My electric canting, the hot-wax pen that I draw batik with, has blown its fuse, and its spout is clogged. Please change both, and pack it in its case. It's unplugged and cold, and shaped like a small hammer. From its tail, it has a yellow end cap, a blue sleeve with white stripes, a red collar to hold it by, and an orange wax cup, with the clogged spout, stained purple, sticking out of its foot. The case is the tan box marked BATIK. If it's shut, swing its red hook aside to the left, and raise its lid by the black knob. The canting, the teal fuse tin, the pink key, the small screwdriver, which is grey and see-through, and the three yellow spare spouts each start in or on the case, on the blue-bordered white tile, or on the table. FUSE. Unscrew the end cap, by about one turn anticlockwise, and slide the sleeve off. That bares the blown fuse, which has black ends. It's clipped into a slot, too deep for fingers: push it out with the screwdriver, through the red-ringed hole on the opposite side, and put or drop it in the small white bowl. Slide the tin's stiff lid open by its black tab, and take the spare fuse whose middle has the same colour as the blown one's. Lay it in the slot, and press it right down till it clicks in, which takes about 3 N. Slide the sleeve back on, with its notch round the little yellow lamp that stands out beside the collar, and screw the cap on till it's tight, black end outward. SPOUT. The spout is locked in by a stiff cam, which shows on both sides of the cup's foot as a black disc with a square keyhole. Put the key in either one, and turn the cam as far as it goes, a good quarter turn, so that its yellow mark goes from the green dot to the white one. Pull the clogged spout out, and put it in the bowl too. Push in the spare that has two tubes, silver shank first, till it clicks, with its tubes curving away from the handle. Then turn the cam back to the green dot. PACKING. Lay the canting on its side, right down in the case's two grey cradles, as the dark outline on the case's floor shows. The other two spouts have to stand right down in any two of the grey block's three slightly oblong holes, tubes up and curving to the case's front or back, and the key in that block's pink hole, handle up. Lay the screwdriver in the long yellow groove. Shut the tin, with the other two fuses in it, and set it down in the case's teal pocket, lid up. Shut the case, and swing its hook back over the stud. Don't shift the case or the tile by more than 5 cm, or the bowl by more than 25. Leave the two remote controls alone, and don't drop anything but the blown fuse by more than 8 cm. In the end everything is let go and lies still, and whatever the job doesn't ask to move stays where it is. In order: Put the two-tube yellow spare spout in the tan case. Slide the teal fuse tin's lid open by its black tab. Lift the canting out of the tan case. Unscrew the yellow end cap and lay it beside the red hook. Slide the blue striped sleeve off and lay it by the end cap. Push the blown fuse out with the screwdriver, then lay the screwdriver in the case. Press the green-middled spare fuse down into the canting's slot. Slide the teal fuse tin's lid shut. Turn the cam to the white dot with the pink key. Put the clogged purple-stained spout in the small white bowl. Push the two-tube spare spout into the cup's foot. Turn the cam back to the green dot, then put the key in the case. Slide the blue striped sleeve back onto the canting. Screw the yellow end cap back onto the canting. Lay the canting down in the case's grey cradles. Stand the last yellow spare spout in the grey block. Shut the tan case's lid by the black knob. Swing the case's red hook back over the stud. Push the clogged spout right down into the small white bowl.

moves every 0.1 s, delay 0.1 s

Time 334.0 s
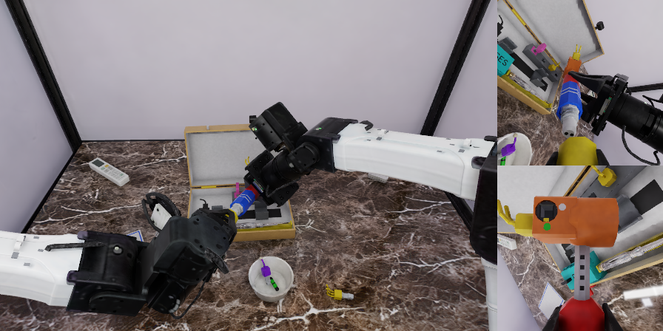C541 R501630381457580541565559452030 L490613346535534587539410519029

R500502500 L499515505498499503490
L498515505498499503490
L498515505498499503490
L498513504498500503490
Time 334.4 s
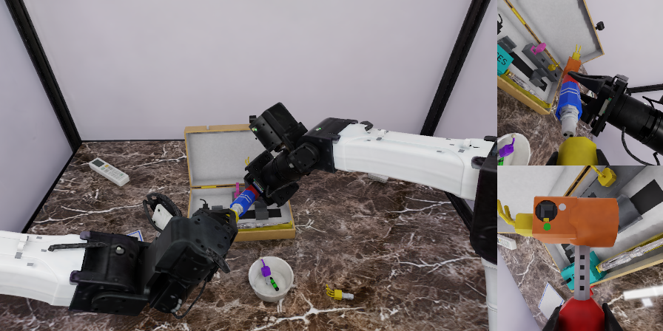C541 R501630381457580541565559452030 L490614346534534587539410520029

L498509502
L500504500
hold
hold
